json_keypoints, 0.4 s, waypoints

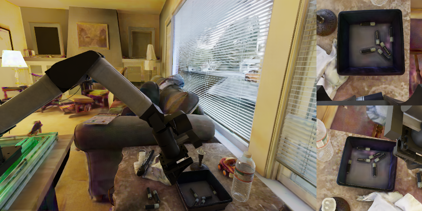R 526 -46 108, 44 1 -90, -7 -100 -4, 50. Camera 347 -487 500, 27 93 -26, 96 -27 3
{"arm": {"points": [473.5, -46.3, 215.7, 529.0, -10.9, 109.5, 523.8, -80.4, 106.5]}}

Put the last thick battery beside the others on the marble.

{"arm": {"points": [394.5, -14.9, 168.6, 457.3, 15.7, 65.7, 451.2, -49.0, 63.3]}}
